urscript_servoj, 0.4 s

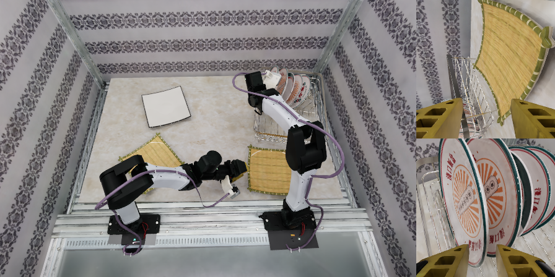R joints 16 112 91 -31 44 33, 501 -275 172, 62 -54 -57, -59 -80 12, 23. L joints -61 100 43 32 16 95, 169 -129 106, 15 -91 -40, -10 39 -92, 41. Camera -160 5 952, 49 0 -87, -2 -100 -1
servoj([0.2742, 1.9578, 1.5927, -0.5340, 0.7694, 0.5775]) # right
rq_move(192) # right
servoj([-1.0577, 1.7369, 0.7527, 0.5650, 0.2874, 1.6559]) # left
rq_move(141) # left

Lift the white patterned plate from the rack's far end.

servoj([0.2449, 1.9798, 1.5931, -0.4818, 0.7553, 0.5665]) # right
rq_move(194) # right
